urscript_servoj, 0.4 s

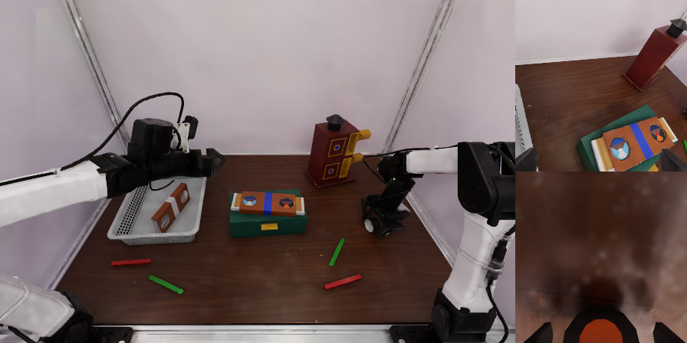R joints 0 112 73 -56 -13 74, 323 -364 22, -9 21 -97, -96 -26 3, 76. L joints -36 78 61 -8 -1 -19, 356 143 266, 74 -52 -42, -43 -85 29, 94. Camera -176 10 659, 77 0 -63, 0 -100 0
servoj([-0.0037, 1.9546, 1.2673, -0.9786, -0.2190, 1.2957]) # right
rq_move(50) # right
servoj([-0.6318, 1.3663, 1.0711, -0.1359, -0.0242, -0.3312]) # left
rq_move(0) # left

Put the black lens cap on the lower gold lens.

servoj([0.1797, 1.8637, 1.1827, -0.8711, 0.1505, 1.4921]) # right
rq_move(51) # right
